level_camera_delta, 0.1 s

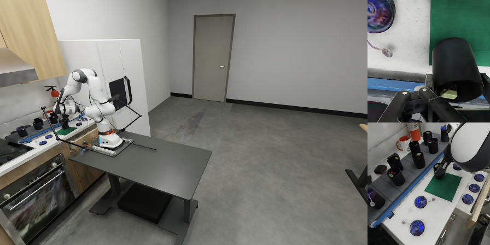R -1257 839 1643, -49 86 11, -21 1 -98, 62. Camera 1081, 0 45 89, 100 0 0

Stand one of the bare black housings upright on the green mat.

R501502498499500500460
